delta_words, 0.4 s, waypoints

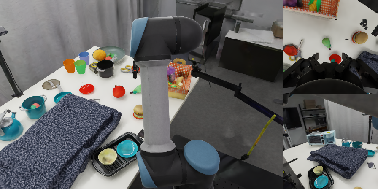R -35 741 1088, -10 99 -4, -13 -5 -99, 85. Camera 892, 0 64 77, 100 0 0

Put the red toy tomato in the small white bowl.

R left 90 down 41 near 31 tipaway 3 ccw 8 tipright 5 open 1
